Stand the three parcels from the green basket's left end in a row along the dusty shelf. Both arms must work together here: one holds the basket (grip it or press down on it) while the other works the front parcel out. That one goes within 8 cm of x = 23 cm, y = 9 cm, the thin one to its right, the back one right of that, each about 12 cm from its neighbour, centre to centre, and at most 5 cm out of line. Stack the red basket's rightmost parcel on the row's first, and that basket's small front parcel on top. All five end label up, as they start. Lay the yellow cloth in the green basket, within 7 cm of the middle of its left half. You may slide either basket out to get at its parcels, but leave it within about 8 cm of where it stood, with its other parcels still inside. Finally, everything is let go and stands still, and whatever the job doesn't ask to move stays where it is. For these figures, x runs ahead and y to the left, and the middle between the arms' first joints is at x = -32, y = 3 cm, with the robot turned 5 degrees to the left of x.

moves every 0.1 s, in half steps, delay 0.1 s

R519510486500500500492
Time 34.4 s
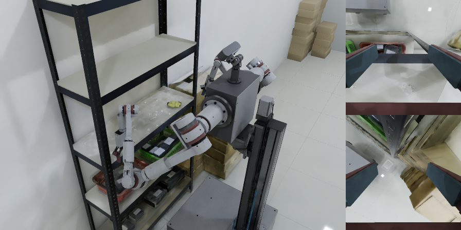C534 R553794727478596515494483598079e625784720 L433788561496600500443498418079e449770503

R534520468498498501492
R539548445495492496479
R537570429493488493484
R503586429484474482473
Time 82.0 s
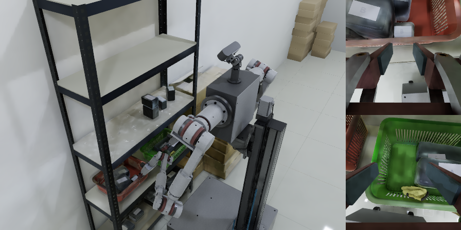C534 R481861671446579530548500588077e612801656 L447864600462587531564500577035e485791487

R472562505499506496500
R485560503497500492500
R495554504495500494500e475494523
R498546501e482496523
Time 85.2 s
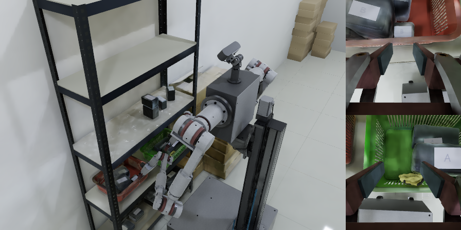C534 R488861670461588526554499584061e607800659 L447864600462587531563500577035e485791487

R531524505492500489516
R536530509491500487511
R539534509491500487500
R525532507493500490500
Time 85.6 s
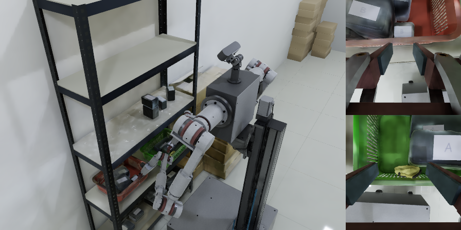C534 R495866671468593521554500584077e607800660 L447864600462587531563500577035e485791487

R512530506496500495500
R505530504
R500528503
R498524501
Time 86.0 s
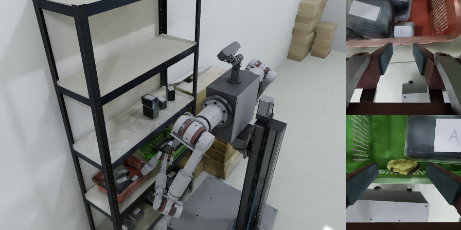C534 R497873672472594518554500584077e608800662 L447864600462587531563500577035e485791487

R498522501
R497520502e494498512
R497520502e494498512
R500512503502500499460
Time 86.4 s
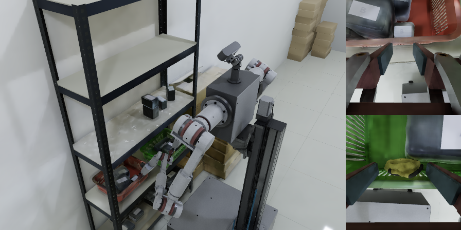C534 R497877672472594518554500584077e607800663 L447864600462587531563500577035e485791487

R500502500500500500460
R499498498500500500460
R500500500500502500460
R500502500500502500467
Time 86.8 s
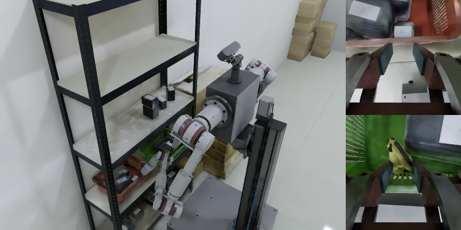C534 R496878673471594519554500584027e606800663 L447864600462587531563500577035e485791487

R502502499499500498480
R502500499499500498487
R502502499500500500487
R502502499500500500487
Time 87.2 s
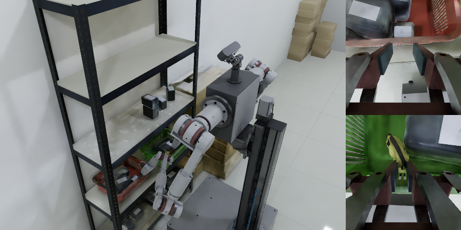C534 R495877673471594519554500584014e606800663 L447864600462587531563500577035e485791487

hold
hold
hold
hold
